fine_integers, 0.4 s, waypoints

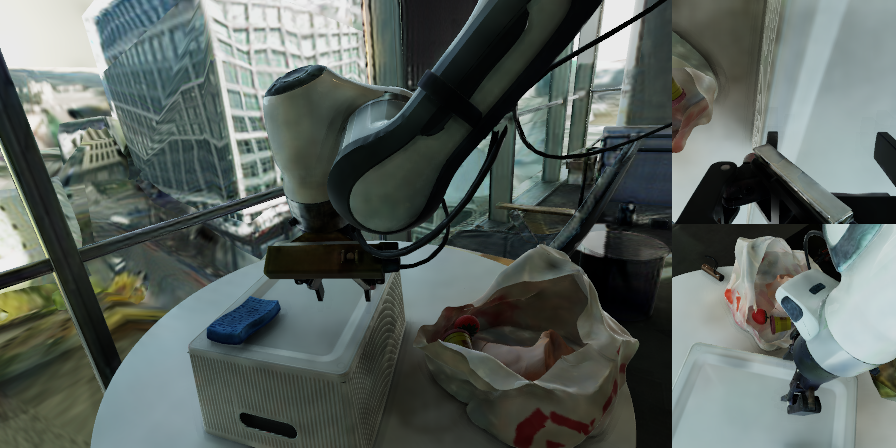R 604 182 194, 23 -25 -94, 71 71 -1, 70. Camera 175 449 498, 80 -50 -34, -56 -82 -11
60389,18209,19386,10782,26059,-2018,7010

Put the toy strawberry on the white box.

55488,10093,19469,9971,27458,-1673,6405
